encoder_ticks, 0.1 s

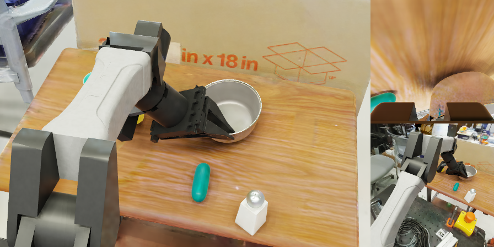R joints 5 153 139 -63 36 -88, 557 -87 49, 23 -57 -79, 97 6 25, 7. Camera 80 -147 639, 62 17 -77, 27 -96 0
2105,3785,3626,1333,2458,1047,7

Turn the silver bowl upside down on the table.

2106,3786,3644,1310,2454,1050,0
